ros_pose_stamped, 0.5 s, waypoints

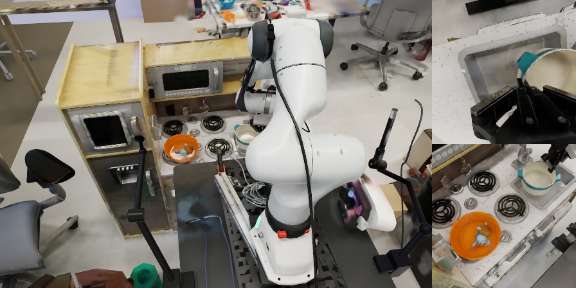R 567 -79 138, 0 3 -100, 16 99 3, 4. Camera -404 236 1169, 67 -7 -74, -10 -99 0
pose: {position: {x: 0.5673, y: -0.0785, z: 0.1383}, orientation: {x: 0.082, y: 0.996, z: 0.016, w: 0.001}}
gripper: {position: 0.0043}

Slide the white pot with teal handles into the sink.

pose: {position: {x: 0.5783, y: -0.1078, z: 0.1363}, orientation: {x: 0.004, y: 1.000, z: 0.024, w: 0.011}}
gripper: {position: 0.0000}
